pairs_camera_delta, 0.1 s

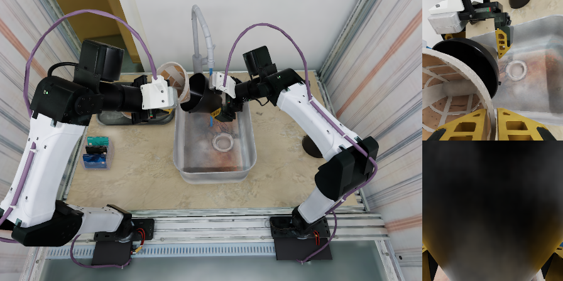R 10 -124 711, -80 15 59, 4 -96 29, 81. L -109 -93 570, 65 -3 76, 10 99 -5, 3. Camera 849, -1 -49 -87

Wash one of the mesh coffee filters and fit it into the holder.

R: position x=+13 y=+80 z=+101 rotation rx=-6.8 ry=+4.3 rz=-1.8 grip=-41 | L: position x=+0 y=+0 z=+0 rotation rx=+0.1 ry=+0.0 rz=+0.0 grip=-3
